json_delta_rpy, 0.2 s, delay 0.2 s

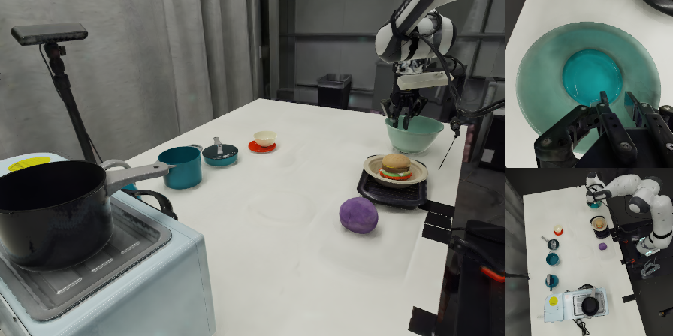R 409 -544 80, -4 -5 -100, 83 56 -6, 28. Camera 275 499 441, 49 -74 -46, -84 -54 -4

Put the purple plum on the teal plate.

{"arm": {"position": {"x": -0.3, "y": 44.1, "z": 12.0}, "rotation": {"roll": 0.3, "pitch": -0.3, "yaw": 6.5}, "grip": 0.77}}
